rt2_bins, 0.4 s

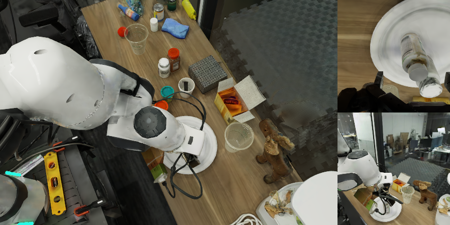R 536 -59 103, 33 -1 -95, -1 100 -2, 81. Camera 364 -270 948, 18 38 -91, 90 -43 0

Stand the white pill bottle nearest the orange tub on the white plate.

0 145 201 132 128 128 128 0
